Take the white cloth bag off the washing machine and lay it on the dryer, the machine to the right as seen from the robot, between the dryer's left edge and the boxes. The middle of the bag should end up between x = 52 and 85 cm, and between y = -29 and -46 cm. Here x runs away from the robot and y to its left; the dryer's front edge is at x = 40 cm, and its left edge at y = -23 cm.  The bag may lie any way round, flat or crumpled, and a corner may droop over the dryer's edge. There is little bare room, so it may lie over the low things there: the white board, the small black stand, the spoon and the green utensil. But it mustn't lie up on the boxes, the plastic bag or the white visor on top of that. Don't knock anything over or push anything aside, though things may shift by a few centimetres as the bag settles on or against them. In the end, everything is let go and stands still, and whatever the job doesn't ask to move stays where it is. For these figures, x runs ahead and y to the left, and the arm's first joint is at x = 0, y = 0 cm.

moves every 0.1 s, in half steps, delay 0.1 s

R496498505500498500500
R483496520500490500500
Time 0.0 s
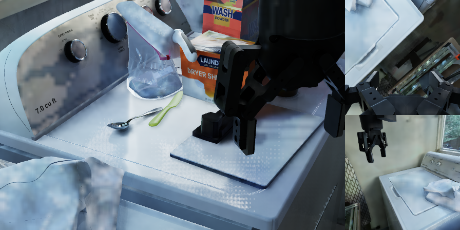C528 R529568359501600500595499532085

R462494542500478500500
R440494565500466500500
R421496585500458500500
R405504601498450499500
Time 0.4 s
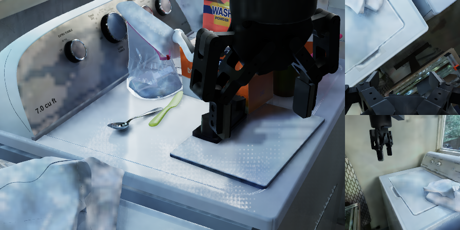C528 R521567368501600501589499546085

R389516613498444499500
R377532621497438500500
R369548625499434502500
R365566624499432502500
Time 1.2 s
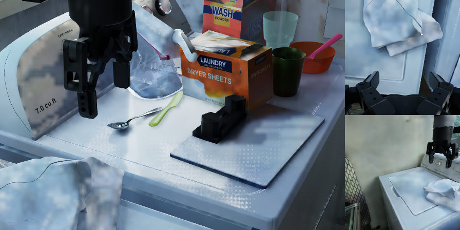C528 R480582408500600501537500593085

R404604571498450499500
R421594557500458500500
R441576539500468500500
R464550522500482500500
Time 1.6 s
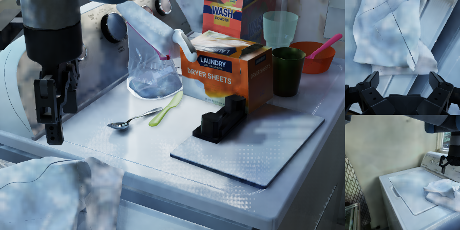C528 R460601423500600500504500600085

R484524507498492499500
R497508500
R500504497
R500506497
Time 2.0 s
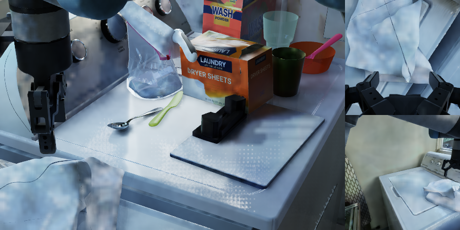C528 R457605425500600500498500600085

R500506497
R500506497
R501504498
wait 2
R501510498
R503516500500498500500
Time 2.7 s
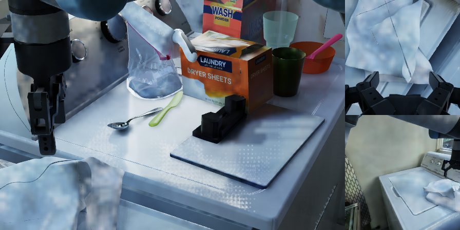C528 R457606425500600500498500600085

R503522503
R505520504
R505522504500498500500
R505522504
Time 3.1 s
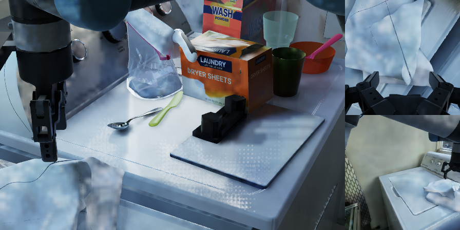C528 R457609425500600500497500600085

R503522505
R505522507
R506522505500498500500
R506522505
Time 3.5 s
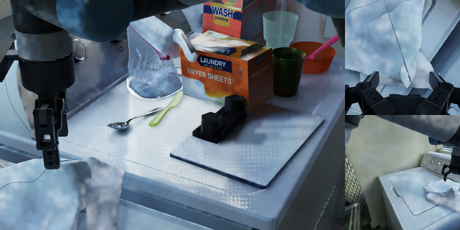C528 R457613426500600500496500600085

R505522504
R503522505499498502500
R505522504
R505522504
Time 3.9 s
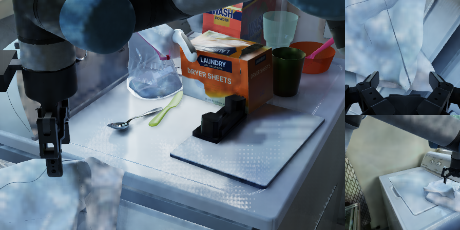C528 R458616426500600500494500600085

R503522503
R503524503
R503522503
R503522503
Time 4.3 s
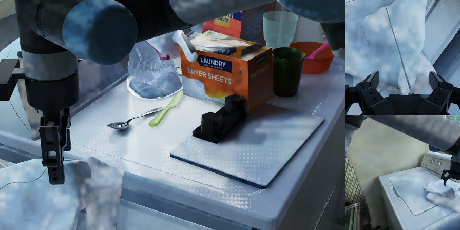C528 R458620427499600500494500600085

R503514503
R503514503
R503514503
R502516501
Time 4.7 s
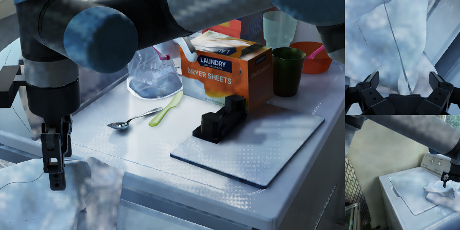C528 R458623427499600500494500600085

R502514501
R502514501
R502514501
R503512500
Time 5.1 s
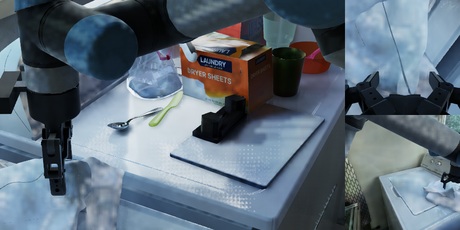C528 R458625427499600500494500600085

R503506500500500500460
R503504500500500500460
R502502501500500500460
R502500501500500500460
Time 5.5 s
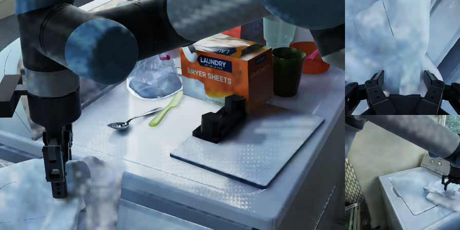C528 R458626427499600500494500600068

R502500501500500500465
R502502501498502499475
R502502501498502499486
R503502500498500499488
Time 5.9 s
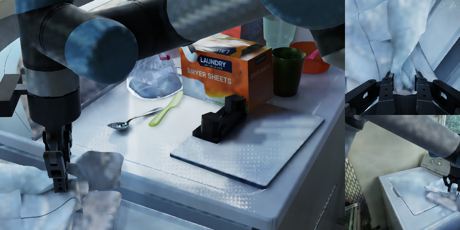C528 R458626427499600500494500600028

R503504500500500500490
R503504500500500500490
R503502500500502500490
R503502500
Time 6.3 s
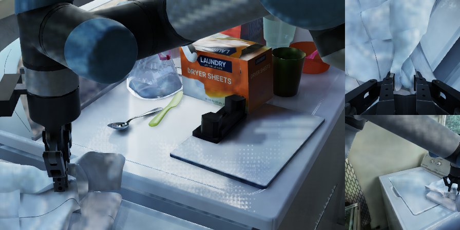C528 R458626427499600500494500600027

R503502500
R503502500
R503502500
R503496500
R503490500
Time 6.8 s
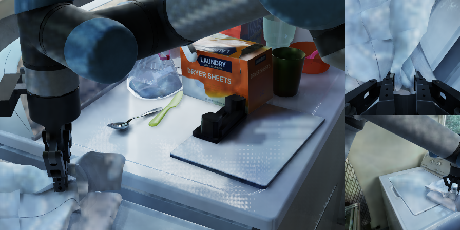C528 R458626427499600500494500600027

R503482500
R502474501
R502476501
R500484503
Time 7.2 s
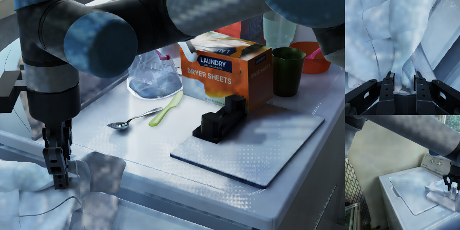C528 R458624426500600499494501600026

R500490503
R500492503
R499492504
R500492503
R500494503
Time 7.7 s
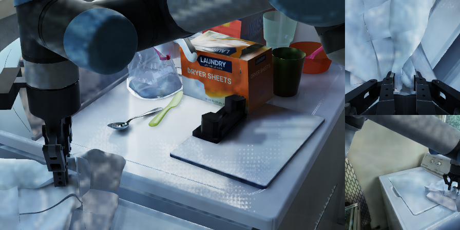C528 R458623426500600499494501600026

R502496501
hold
R502494504501496498490
R502482507501490498490
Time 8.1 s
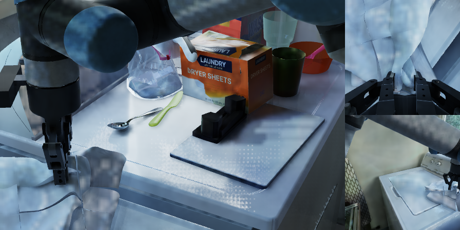C528 R458622427500600500494500600026

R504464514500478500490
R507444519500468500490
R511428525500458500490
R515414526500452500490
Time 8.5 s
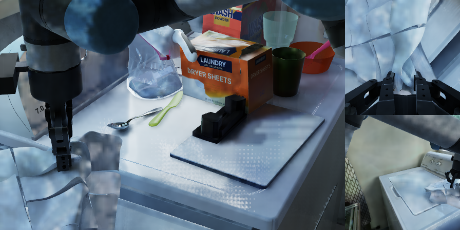C528 R459616429500600500480500598026

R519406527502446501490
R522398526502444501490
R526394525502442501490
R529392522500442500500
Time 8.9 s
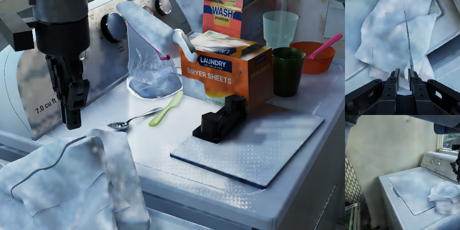C528 R463599434500600500449500586016

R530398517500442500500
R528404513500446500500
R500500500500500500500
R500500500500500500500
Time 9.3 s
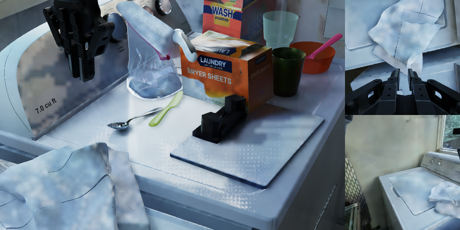C528 R467582437500600500424500565016

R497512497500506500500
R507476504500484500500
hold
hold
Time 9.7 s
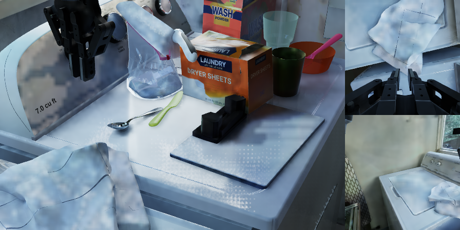C528 R467583436500600500425500566016

hold
R497512503500508500540
R496524505500514500540
R495534506500520500540
R496536505498520499529
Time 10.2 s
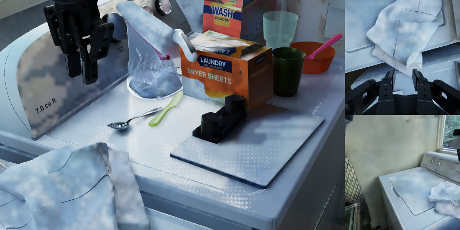C528 R467584437500600500428500569030

R497528503498514499516
R497530503498514499508
R496532505500516500505
R497528503500514500500
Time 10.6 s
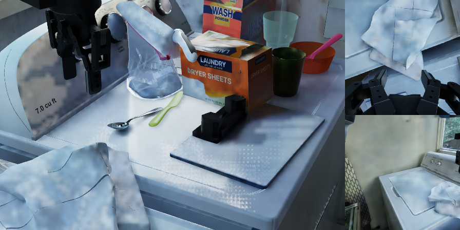C528 R466588438500600500435500576060

R497528503498514499500
R499532504498516499500
R499530504498514499500
R499526504500512500509
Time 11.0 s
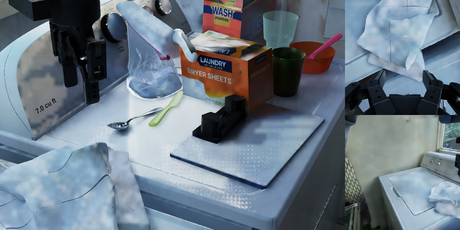C528 R466593439500600500444500583064

R497526503498512499509
R497530503498516499508
R497528503498514499500
R499524504500512500500
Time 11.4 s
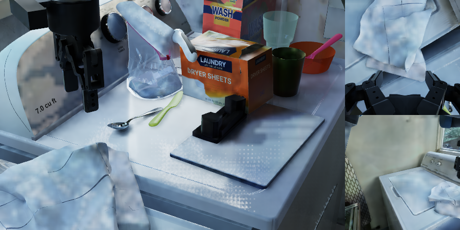C528 R465597439500600500451500587073

R499524504500510500500
R500524503498510499500
R500520500498506499500
R500518500498506499508
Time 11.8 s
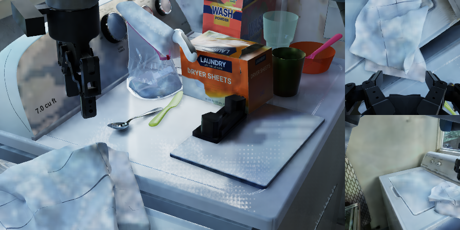C528 R465600440500600500456500590073

R499516502500506500508
R499516502500508500508
R499518502500508500500
R500518500498506499500
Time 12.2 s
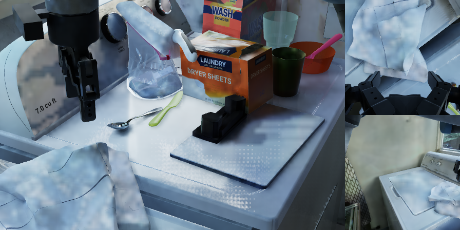C528 R465601440499600500459499591081

R500518500
R500514500498504499500
R499512502
R500512500498504499500
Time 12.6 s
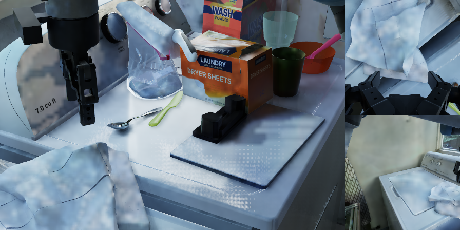C528 R465603441500600500462500592081

R500512500498504499500
R500512500
R499512502500504500500
R499512502
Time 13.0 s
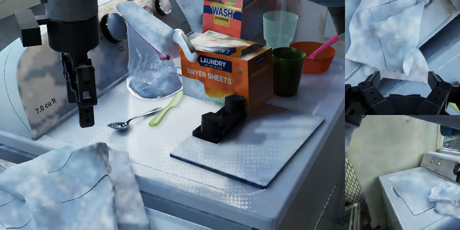C528 R465604441500600500464500593081

R499512502500504500500
R500514500498504499500
R500514500498506499500
R500514500
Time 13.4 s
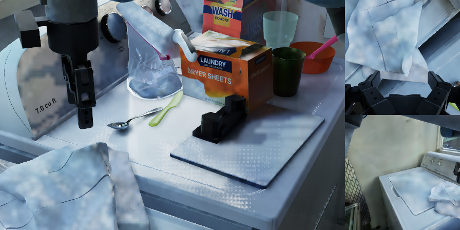C528 R464605441500600500467500594081

R500512500500504500500
R500510500
R500508500
R500506500
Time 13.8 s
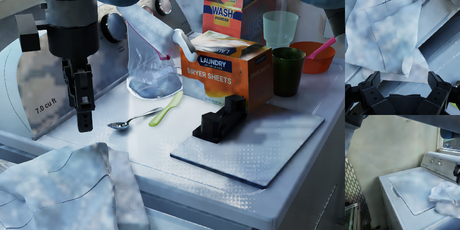C528 R464606441500600500469500595081

R500506500
R500504500
R500504500
hold
hold
